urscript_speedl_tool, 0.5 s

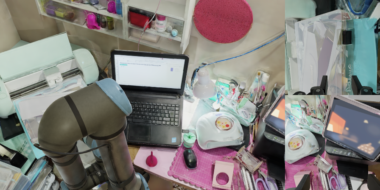R 526 752 492, 11 88 45, 96 1 -26, 87. L -273 1042 688, -44 57 69, 28 82 -50, 41. Camera 1174, 0 77 64, 100 0 0

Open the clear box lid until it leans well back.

speedl(in_tool([0.000, 0.000, 0.000, 0.00, 0.00, 0.00]), a=5) # right
rq_move(1) # right
speedl(in_tool([0.004, 0.005, 0.095, 0.00, 0.00, 0.00]), a=5) # left
rq_move(134) # left
